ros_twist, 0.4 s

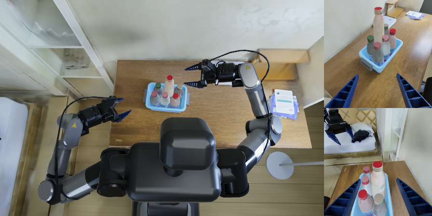R 447 -82 350, 8 93 -37, 100 -9 0, 71. L 303 226 309, 50 -71 -50, -82 -57 0, 71. Camera -12 35 1261, 30 1 -95, 1 -100 0

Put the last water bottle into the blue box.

right_twist: {linear: {x: -0.001, y: 0.001, z: 0.000}, angular: {x: 0.00, y: 0.00, z: 0.00}}
right_gripper: {position: 0.072}
left_twist: {linear: {x: 0.000, y: 0.000, z: 0.000}, angular: {x: 0.00, y: 0.00, z: 0.00}}
left_gripper: {position: 0.072}
